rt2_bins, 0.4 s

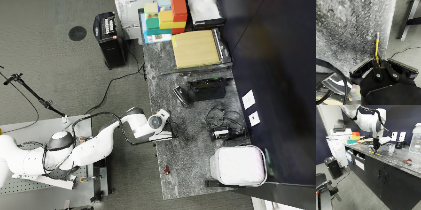R 800 179 17, 8 18 -98, -100 -2 -8, 6. Camera 768 -132 1427, 3 30 -95, 100 -10 0

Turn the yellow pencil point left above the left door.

0 128 129 128 128 128 129 255
